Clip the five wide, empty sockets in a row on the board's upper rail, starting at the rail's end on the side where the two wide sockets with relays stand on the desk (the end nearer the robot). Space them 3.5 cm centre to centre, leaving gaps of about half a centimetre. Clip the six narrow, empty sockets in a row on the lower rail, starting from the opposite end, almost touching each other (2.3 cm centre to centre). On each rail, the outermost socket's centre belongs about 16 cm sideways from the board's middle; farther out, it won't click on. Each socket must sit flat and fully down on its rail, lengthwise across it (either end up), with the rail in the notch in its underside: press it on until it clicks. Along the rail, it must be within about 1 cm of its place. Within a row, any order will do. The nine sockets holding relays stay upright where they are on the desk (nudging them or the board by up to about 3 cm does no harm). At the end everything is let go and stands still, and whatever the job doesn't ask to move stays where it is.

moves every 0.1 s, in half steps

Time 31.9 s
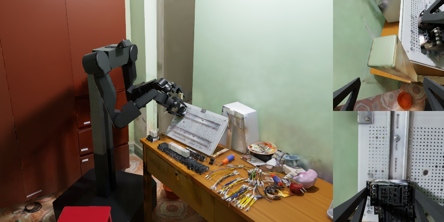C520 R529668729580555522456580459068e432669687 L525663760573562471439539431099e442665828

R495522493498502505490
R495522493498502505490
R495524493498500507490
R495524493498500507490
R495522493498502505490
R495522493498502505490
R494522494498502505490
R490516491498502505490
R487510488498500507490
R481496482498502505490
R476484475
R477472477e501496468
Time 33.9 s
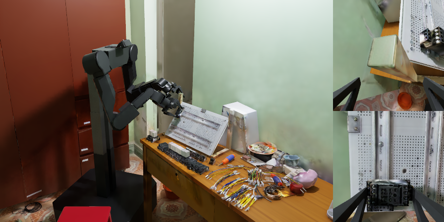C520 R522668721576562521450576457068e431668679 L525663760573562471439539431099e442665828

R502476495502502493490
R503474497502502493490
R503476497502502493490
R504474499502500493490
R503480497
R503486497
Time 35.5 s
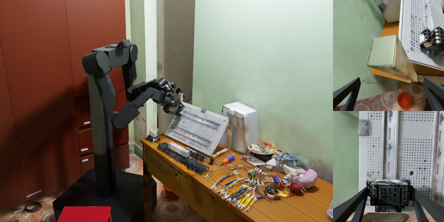C520 R524665722579558521454578458068e432668680 L525663760573562471439539431099e442665828

R502524516
R499524515
R498522513
R498522513
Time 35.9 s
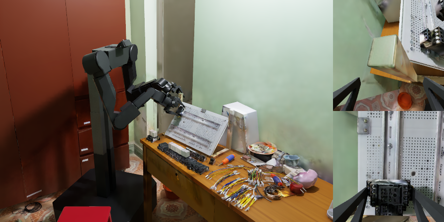C520 R525666723579558521454578458068e432668681 L525663760573562471439539431099e442665828

R498520513
R497520514
R497518514e499500498
R496518512e499500496
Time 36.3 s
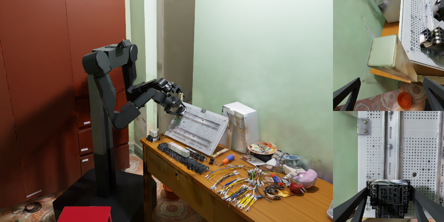C520 R526667724579557520454579459068e432668681 L525663760573562471439539431099e442665828

R493520509
R495516504
R495516504
R497516503
R497514503
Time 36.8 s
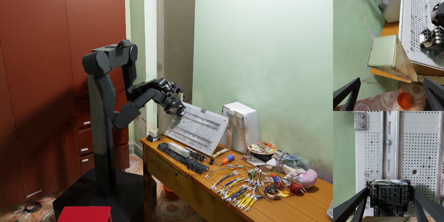C520 R525668725579558521453578459068e432668681 L525663760573562471439539431099e442665828

R496510501
R496506501
R498504501
hold
R501502502
R501502504
R504502505
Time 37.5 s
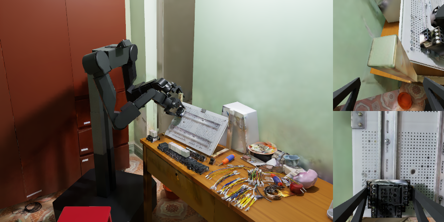C520 R525669725578559521453577458068e432668681 L525663760573562471439539431099e442665828

R505500507502502499490
R505500509
R505498509
R508496510e511496500
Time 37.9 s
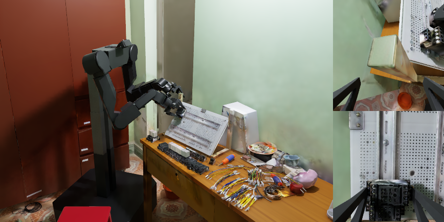C520 R526670725578559519452577458068e433668681 L525663760573562471439539431099e442665828

R508494510e512494498
R505496507
R508492504
R508492504
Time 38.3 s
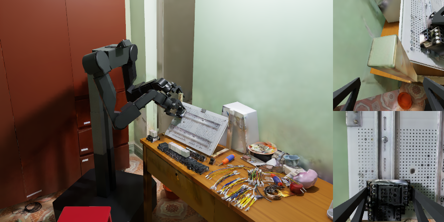C520 R526671726578559520451577459068e433668681 L525663760573562471439539431099e442665828

R508492505
R509492507
R509492507
R507492508
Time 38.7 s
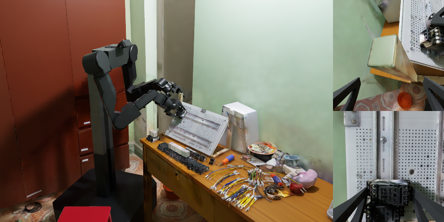C520 R526672726578560519451577459068e433668681 L525663760573562471439539431099e442665828

R508492510
R509492512e515492495
R509492512e515492495
R510492509
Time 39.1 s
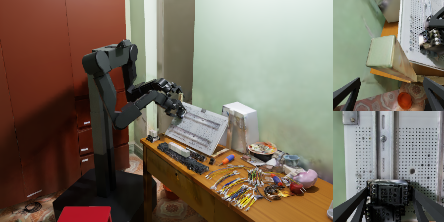C520 R527672727578560519451577459068e434667681 L525663760573562471439539431099e442665828

R508492510
R509492512
R509494512
R509494514
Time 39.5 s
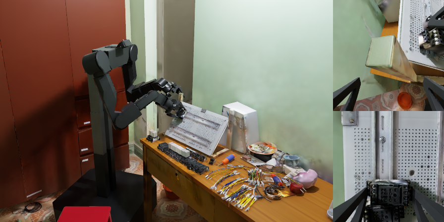C520 R527673727578559519451577459068e434667681 L525663760573562471439539431099e442665828

R509494514
R508496516e516492496
R508498516e515492495
R507500512
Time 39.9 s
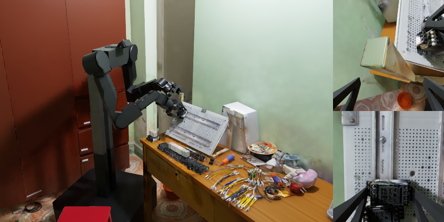C520 R528673727579559519452578459068e435667680 L525663760573562471439539431099e442665828

R503504509
R503502509
R502502510
R502502510
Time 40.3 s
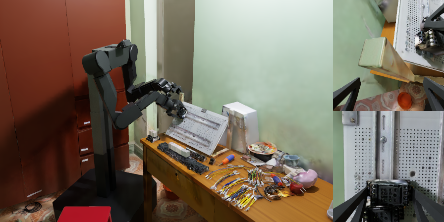C520 R528673728579558519452578459068e435667680 L525663760573562471439539431099e442665828

R502502510
R502502510
R502502510
R501502508
R500502506
R499502504
R499502504
R499502504
R499502504
R499502504
R499502504
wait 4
R494496500
R490492495
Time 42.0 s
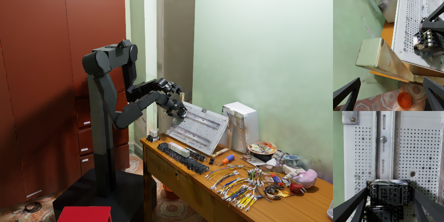C520 R529673728579559520452578459068e435666679 L525663760573562471439539431099e442665828

R483482487
R479470482
R480460473
R483452470502502493490
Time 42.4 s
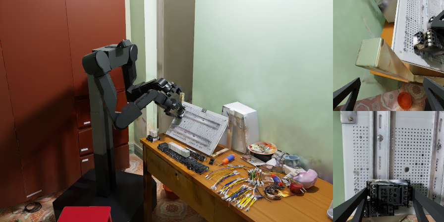C520 R525672727576561521450576458068e435666678 L525663760573562471439539431099e442665828

R493448475502502493490
R504444477502502493490
R511450483501502491490
R513458483500506489490
